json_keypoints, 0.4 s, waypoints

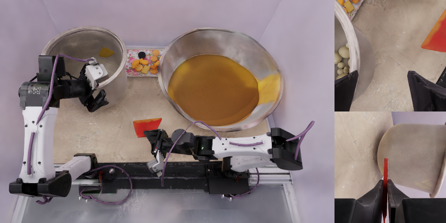R 112 59 186, 20 91 -35, 19 32 93, 6. L 221 217 327, 47 -63 -62, -85 -50 -14, 74. Camera -172 10 965, 45 -4 -89, -1 -100 4
{"right": {"points": [88.3, -50.8, 227.8, 109.9, 54.9, 173.8, 114.8, 62.9, 197.5]}, "left": {"points": [164.3, 292.6, 401.2, 180.6, 193.5, 320.4, 260.9, 241.0, 333.3]}}

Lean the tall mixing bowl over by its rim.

{"right": {"points": [92.9, -90.3, 270.1, 123.2, 14.1, 218.2, 136.0, 16.0, 233.4]}, "left": {"points": [225.4, 365.5, 418.3, 278.4, 279.9, 337.8, 330.0, 358.3, 343.4]}}
